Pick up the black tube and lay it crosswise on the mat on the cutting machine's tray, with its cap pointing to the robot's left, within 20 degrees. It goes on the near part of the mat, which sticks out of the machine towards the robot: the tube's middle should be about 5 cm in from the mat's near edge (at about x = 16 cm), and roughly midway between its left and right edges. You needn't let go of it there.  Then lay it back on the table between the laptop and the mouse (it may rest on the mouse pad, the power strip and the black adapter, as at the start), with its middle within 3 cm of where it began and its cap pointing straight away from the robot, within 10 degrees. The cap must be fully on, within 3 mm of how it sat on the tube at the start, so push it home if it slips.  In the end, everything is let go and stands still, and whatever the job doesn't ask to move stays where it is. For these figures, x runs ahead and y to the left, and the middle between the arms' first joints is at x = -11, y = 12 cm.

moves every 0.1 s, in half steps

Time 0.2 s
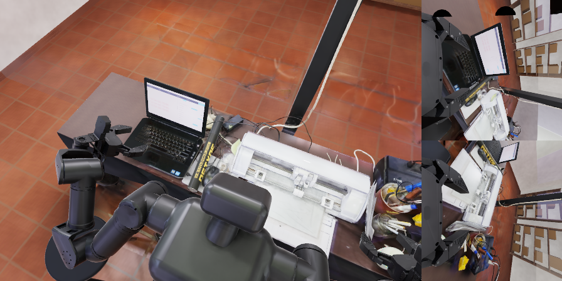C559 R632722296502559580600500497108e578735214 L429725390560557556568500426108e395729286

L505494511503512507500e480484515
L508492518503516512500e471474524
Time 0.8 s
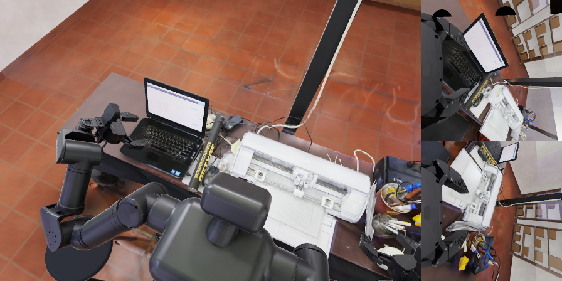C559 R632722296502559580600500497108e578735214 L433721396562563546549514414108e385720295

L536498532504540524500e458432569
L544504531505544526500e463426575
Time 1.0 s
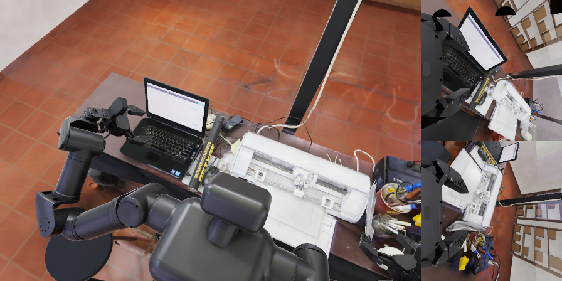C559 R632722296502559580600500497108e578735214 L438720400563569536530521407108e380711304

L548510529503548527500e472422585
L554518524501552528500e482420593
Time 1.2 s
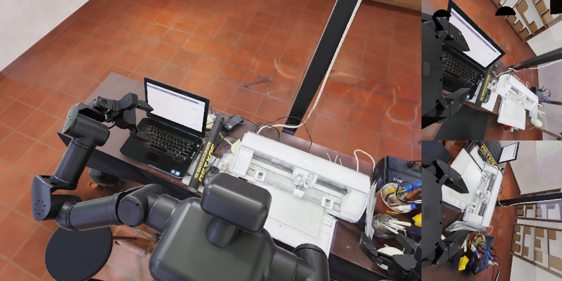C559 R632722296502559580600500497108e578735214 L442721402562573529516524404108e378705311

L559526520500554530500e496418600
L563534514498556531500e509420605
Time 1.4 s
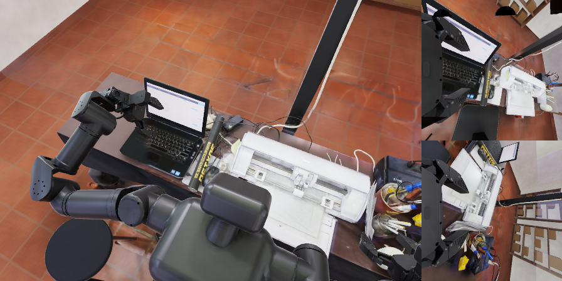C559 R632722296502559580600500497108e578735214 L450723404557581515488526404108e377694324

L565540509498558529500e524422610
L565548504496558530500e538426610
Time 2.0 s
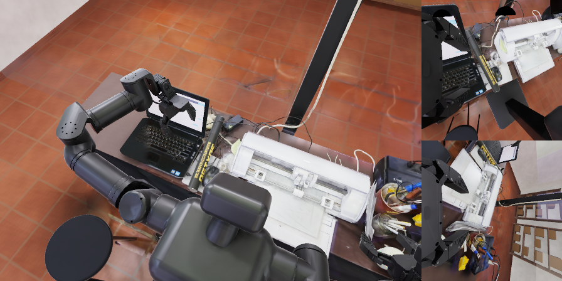C559 R632722296502559580600500497108e578735214 L471738402528594482425509434108e395675356

L549562476492560527500e600470587
L544564472492560526500e606480576
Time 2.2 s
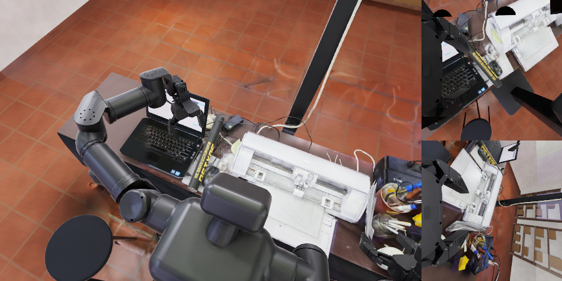C559 R632722296502559580600500497108e578735214 L476744399514596475412500453108e405672365

L541562469493558523500e608488566
L536558469492556521500e609496555
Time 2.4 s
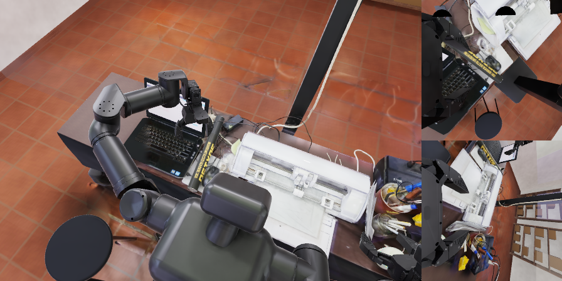C559 R632722296502559580600500497108e578735214 L480748397504596472406494467108e413671370

L531554467492554521500e607504545
L528550470493550518500e602510534
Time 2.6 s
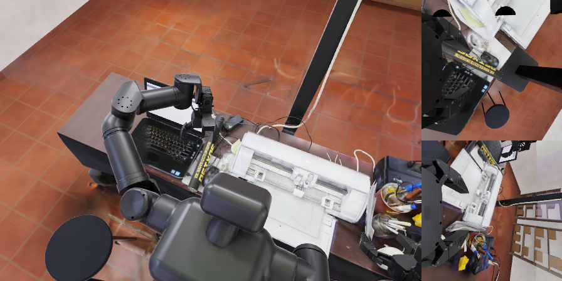C559 R632722296502559580600500497108e578735214 L484754393489595469401485492108e427671376

L526546471492546517500e596512525
L521540473493540514500e589514518
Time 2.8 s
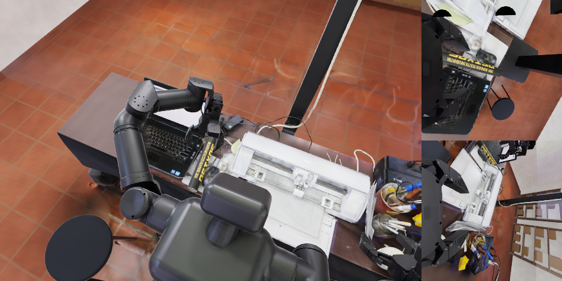C559 R632722296502559580600500497108e578735214 L487759390478593470402480508108e436672378

L520532476494536511500e575514511
L515526480495530509500e564514507
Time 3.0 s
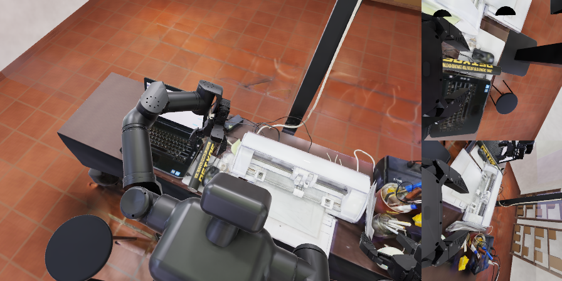C559 R632722296502559580600500497108e578735214 L488761388473592471404478518108e442673379

L512522484495524509500e552514503
L509516490496518506500e538512501
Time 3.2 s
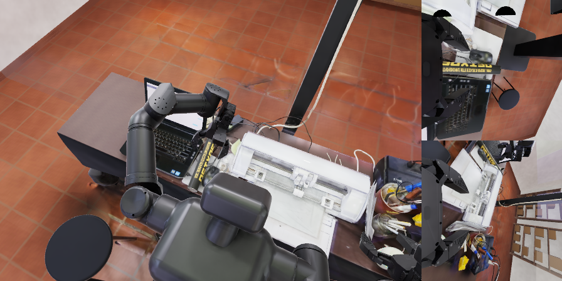C559 R632722296502559580600500497108e578735214 L490763386468590472407475527108e448674379

L506510493499510503500e522506501
L501506497e506502499
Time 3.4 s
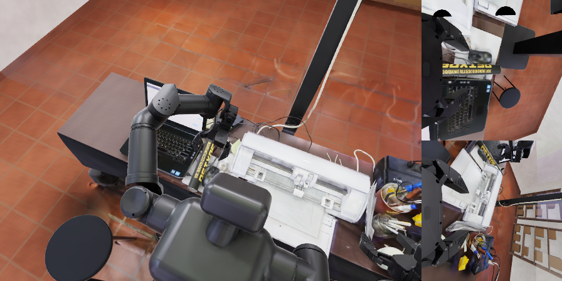C559 R632722296502559580600500497108e578735214 L491764386466590473409474531108e450675379

hold
hold
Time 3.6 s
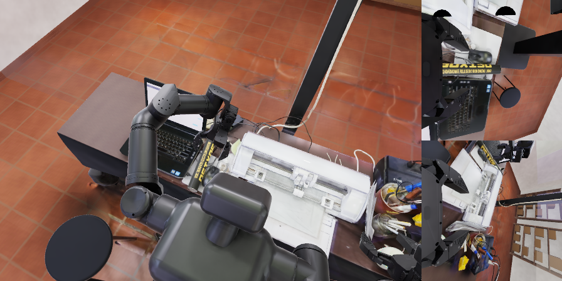C559 R632722296502559580600500497108e578735214 L490764386465590473409474531108e450675379

hold
hold
L501508506498500501460
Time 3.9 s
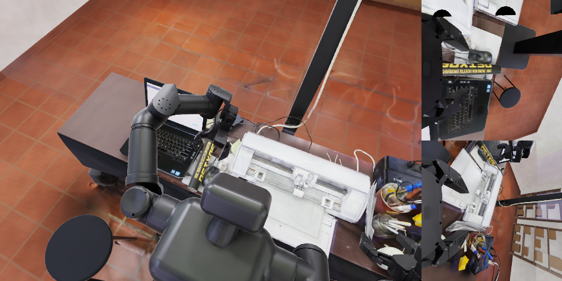C559 R632722296502559580600500497108e578735214 L490764386465590473409474532106e451675379

L503516516498500501460
L503522521500498500461
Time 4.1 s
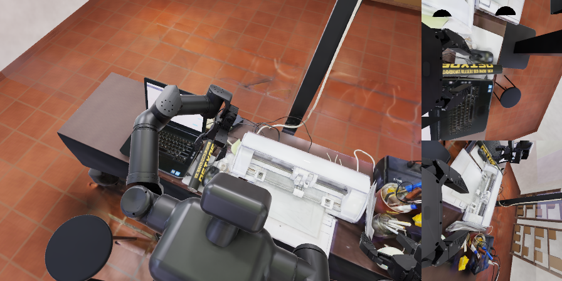C559 R632722296502559580600500497108e578735214 L491766387465590473409474532081e452677379

L502514514500498500475e525502498
L500516515500500500492e528500499
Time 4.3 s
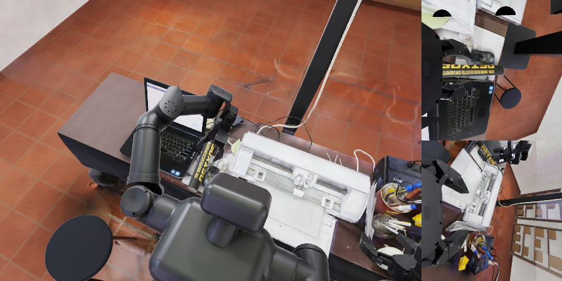C559 R632722296502559580600500497108e578735214 L491768388466590472409475532066e455678379

L496518521
L496524521
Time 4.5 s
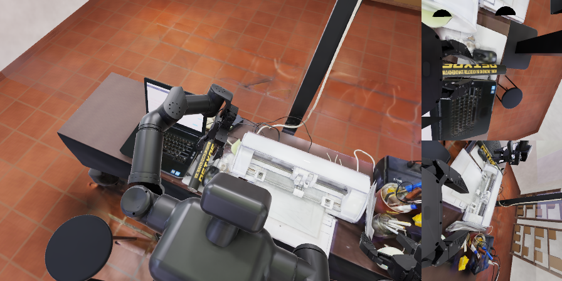C559 R632722296502559580600500497108e578735214 L491769390465590473409474532065e457678379

L496526517
L499518513
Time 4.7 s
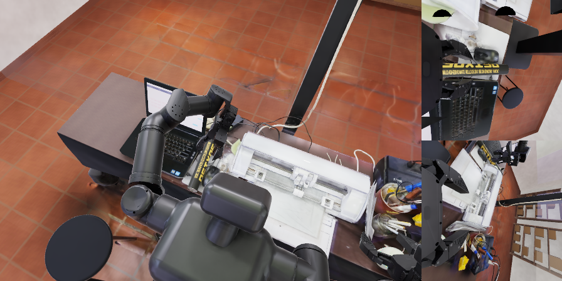C559 R632722296502559580600500497108e578735214 L491772392465590473409474532065e458681379

L498520510
L495526509e520516496
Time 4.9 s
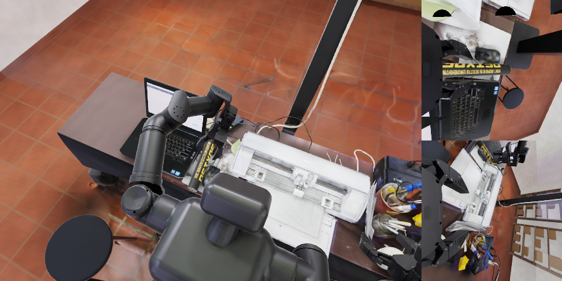C559 R632722296502559580600500497108e578735214 L491774393465590473409474532065e460683378

L494528507e522518495
L492516508
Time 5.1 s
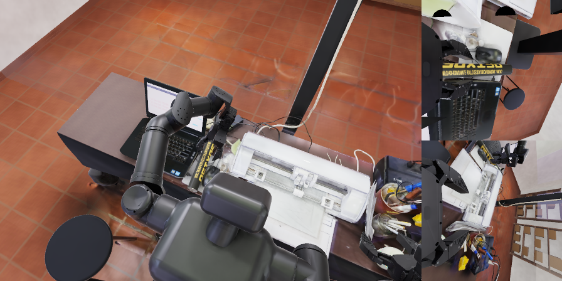C559 R632722296502559580600500497108e578735214 L490776393465590473409474532065e461684378

L493516505
L495520502
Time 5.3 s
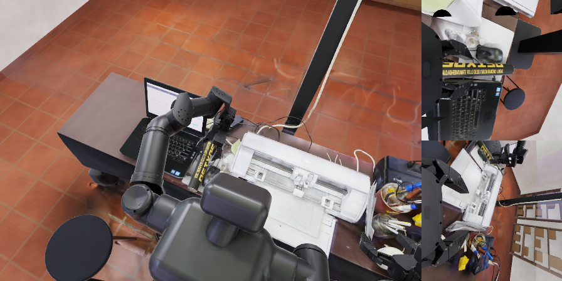C559 R632722296502559580600500497108e578735214 L490778394465590473409474531065e462686378

L494522501
L496514502
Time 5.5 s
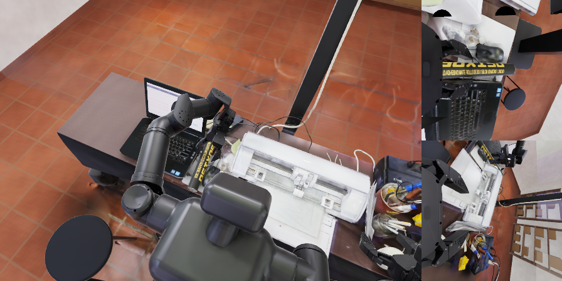C559 R632722296502559580600500497108e578735214 L489780394465590473409474532065e462687378

L496512502
L497512503
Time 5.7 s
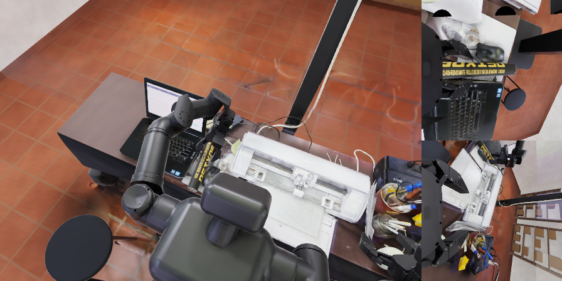C559 R632722296502559580600500497108e578735214 L489781394465590473409474531065e462688378

L496512502
L498508501500500500466
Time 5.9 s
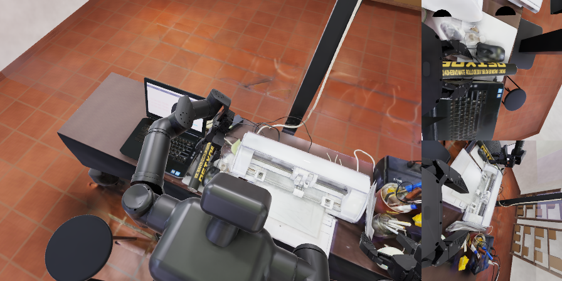C559 R632722296502559580600500497108e578735214 L488782394465590473409474531062e463689377

L500502500500500500466
L501500502500500500474
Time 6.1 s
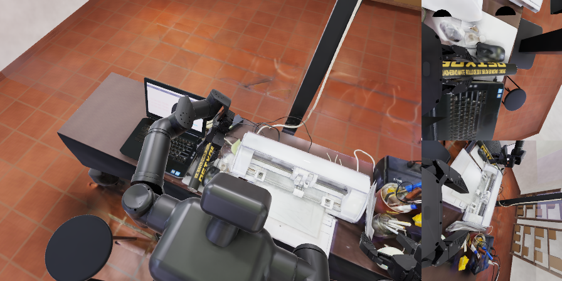C559 R632722296502559580600500497108e578735214 L488783394465590473409474532049e463689377

L501500502500500500483
L500500500500500500483
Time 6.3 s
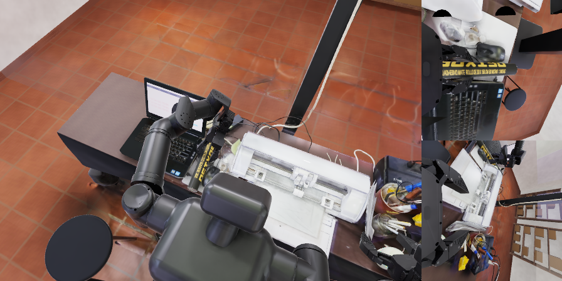C559 R632722296502559580600500497108e578735214 L488783394465590473409474532049e463689377

L500500500500498500483
L500490500
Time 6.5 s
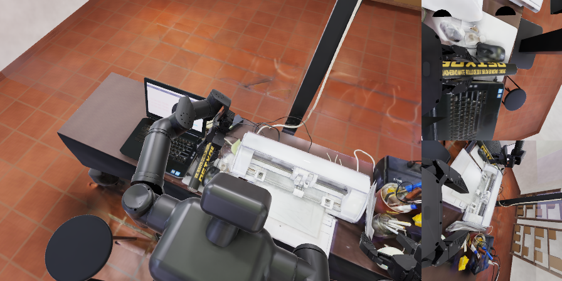C559 R632722296502559580600500497108e578735214 L489782394465590473409474531049e463689377

L500480500
L499468503
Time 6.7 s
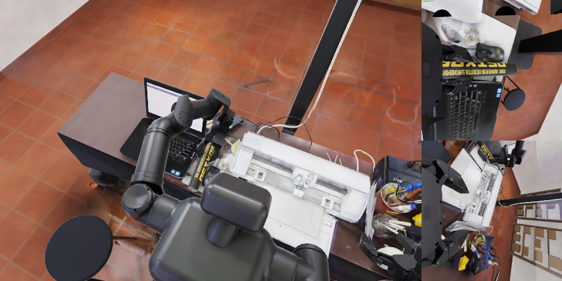C559 R632722296502559580600500497108e578735214 L489780394465590472409474531049e462687378

L499462503
L499474503
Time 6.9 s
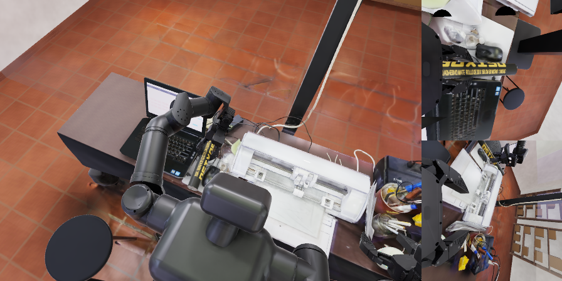C559 R632722296502559580600500497108e578735214 L489778394465590472409474531049e461685378

L499490503
hold
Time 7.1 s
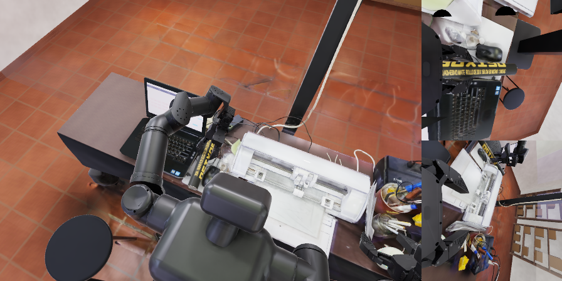C559 R632722296502559580600500497108e578735214 L489777394465590472409474531049e460684378

hold
L502476495
L507452490
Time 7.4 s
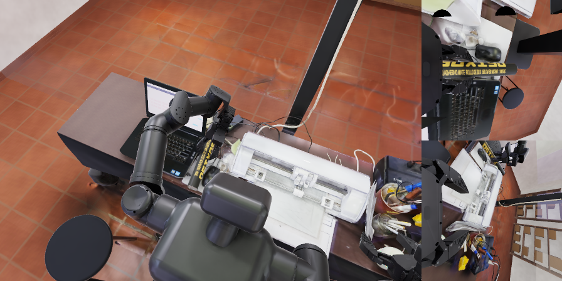C559 R632722296502559580600500497108e578735214 L489775394465589472409474531049e460683378

L523438472500494500490
L533440455500490500490
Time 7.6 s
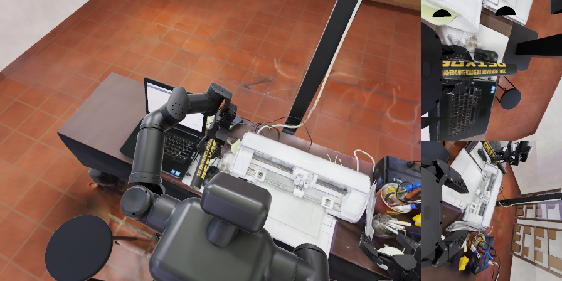C559 R632722296502559580600500497108e578735214 L492768390466589471407474528049e458676379

L540444441500488500490
L545446439502486499490
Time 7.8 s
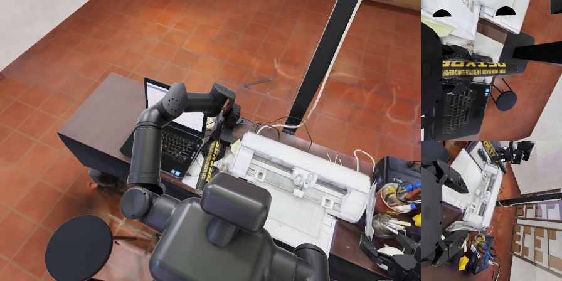C559 R632722296502559580600500497108e578735214 L495764385467589470407474524049e456672379

L548446435501482497490e497428488
L550444434501478497490e498430486
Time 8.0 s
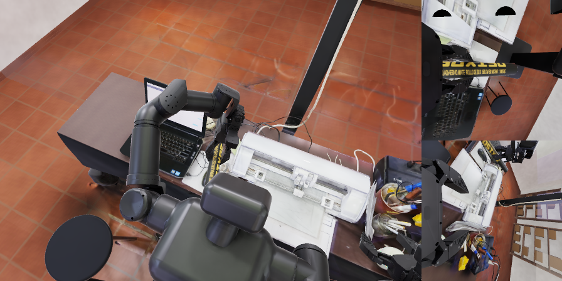C559 R632722296502559580600500497108e578735214 L502757377471590467404475515049e456663377

L549444437501474497490
L556444434502472495490
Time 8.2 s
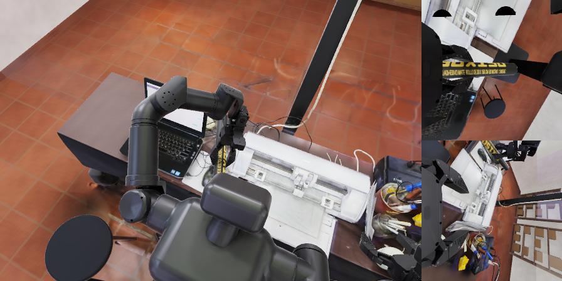C559 R632722296502559580600500497108e578735214 L507752370476590464403476504049e455657376

L553448442502468495490
L549450448504466494490
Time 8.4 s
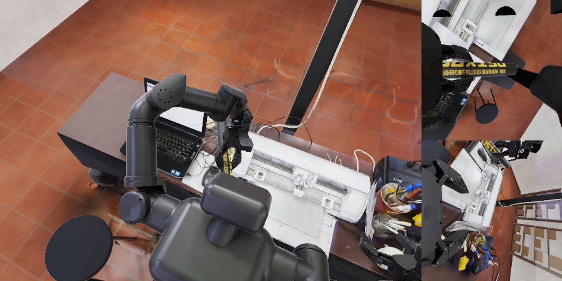C559 R632722296502559580600500497108e578735214 L513747364483591462403478492049e454652374

L543458459503466492490
L541462464503468492490
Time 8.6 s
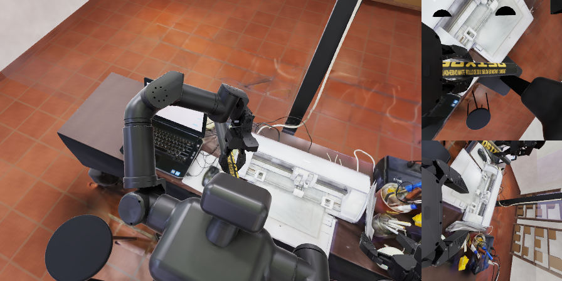C559 R632722296502559580600500497108e578735214 L518743360490592461404481479049e452647372

L537466470503466492490
L537468470505466491490
